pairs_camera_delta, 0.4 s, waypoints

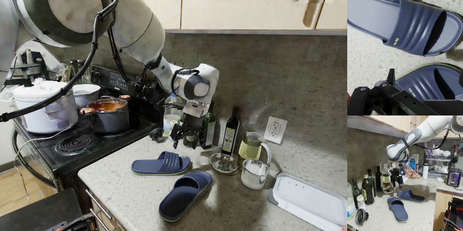R 45 139 736, -26 92 31, 89 10 44, 87. Camera 559, 3 -91 -41

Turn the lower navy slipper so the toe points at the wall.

position x=-33 y=-16 z=+38 rotation rx=+0.0 ry=+19.0 rz=+7.1 grip=+1
